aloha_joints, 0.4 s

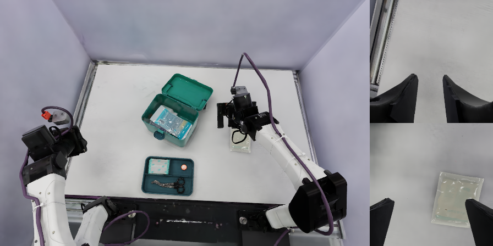R joints 21 97 73 -32 9 13, 387 -174 125, 57 6 -82, 11 -99 0, 91. L joints 31 58 48 -38 10 10, 243 424 175, 66 20 -72, 28 -96 0, 34. Camera 49 10 866, 39 2 -92, 5 -100 0
[0.535, 1.007, 0.845, -0.659, 0.172, 0.182, 0.37, 0.363, 1.701, 1.272, -0.553, 0.154, 0.218, 0.99]

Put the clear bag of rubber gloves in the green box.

[0.535, 1.007, 0.845, -0.659, 0.172, 0.182, 0.37, 0.263, 1.722, 1.105, -0.371, 0.169, 0.224, 1.00]
